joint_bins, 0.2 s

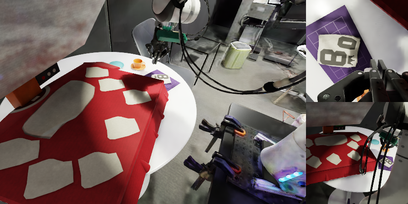R joints -15 28 -5 -106 15 139 14, 631 -201 140, 12 9 -99, 68 72 15, 4. Camera 327 446 526, 29 -67 -69, -87 -48 10

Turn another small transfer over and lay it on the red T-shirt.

125 146 130 136 132 136 126 11
